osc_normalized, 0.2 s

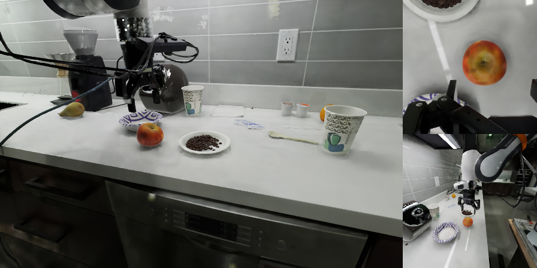R 490 36 114, 0 0 -100, -99 13 0, 88. Camera 54 -340 275, 83 39 -41, 42 -91 -3

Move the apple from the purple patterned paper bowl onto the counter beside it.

done
